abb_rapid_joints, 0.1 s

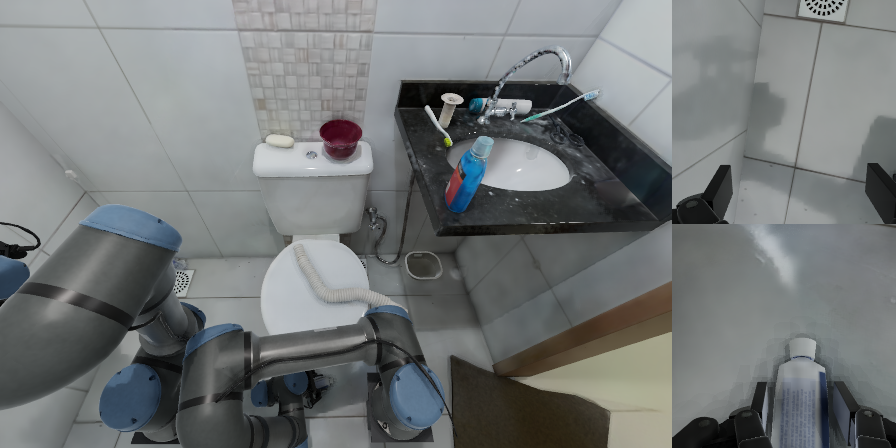R joints 12 -167 -120 -25 85 174, 109 -83 20, 21 -64 -74, -95 -31 0, 47. L joints -9 -75 -127 -59 86 69, 213 666 583, 10 14 -99, 19 -97 -12, 88. Camera -76 -115 1300, 62 -2 -78, -1 -100 2
T_ROB_R: MoveAbsJ [11.9,-167.1,-120.1,-25.3,85.4,174.4], vmax, fine, tool0;
T_ROB_R: g_MoveTo 46.5;
T_ROB_L: MoveAbsJ [-9.1,-74.7,-127.1,-59.1,85.9,68.7], vmax, fine, tool0;
T_ROB_L: g_MoveTo 87.6;

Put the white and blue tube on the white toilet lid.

T_ROB_R: MoveAbsJ [11.9,-167.3,-120.1,-25.5,85.3,174.5], vmax, fine, tool0;
T_ROB_R: g_MoveTo 6.0;
